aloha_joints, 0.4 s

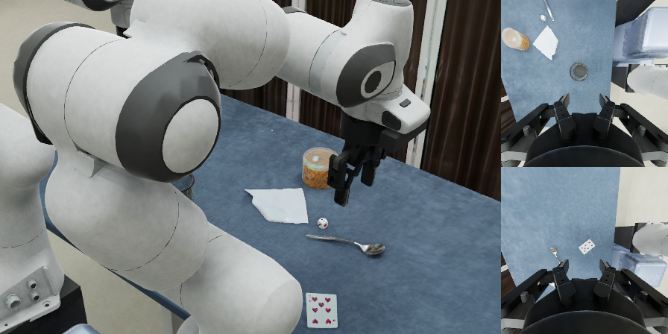R joints 1 -36 0 -155 4 119 44, 346 -237 291, 0 6 -100, -100 1 0, 65. L joints 0 -41 0 -157 0 116 45, 323 247 298, 0 0 -100, -100 0 0, 64. Camera -476 -730 982, 62 54 -57, 66 -75 0
[-0.007, -0.716, 0.006, -2.739, -0.003, 2.021, 0.780, 0.75, 0.014, -0.628, -0.008, -2.698, 0.062, 2.071, 0.772, 0.76]

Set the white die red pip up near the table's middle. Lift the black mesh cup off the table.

[-0.022, -0.687, -0.010, -2.807, -0.018, 2.120, 0.763, 0.37, 0.070, -0.489, -0.055, -2.698, 0.195, 2.224, 0.725, 0.52]
